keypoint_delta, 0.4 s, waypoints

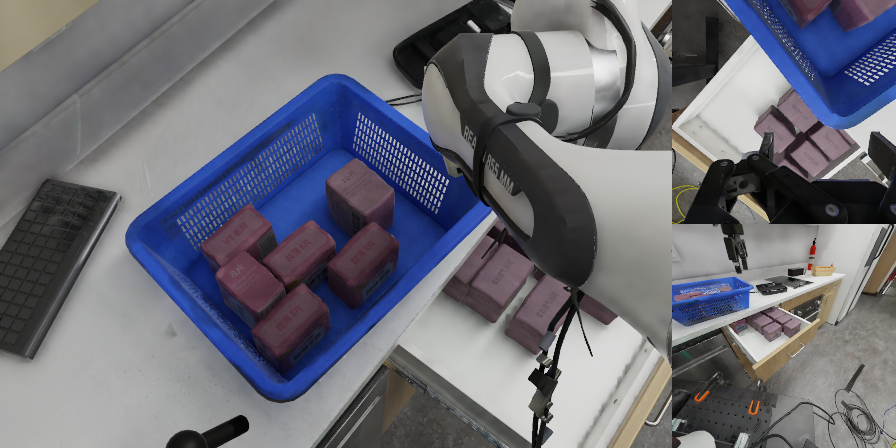R 173 652 420, -2 100 1, -11 -1 99, 81. Camera 851, -4 87 50, 100 4 0

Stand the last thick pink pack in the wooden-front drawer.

R392521541421497523546500496
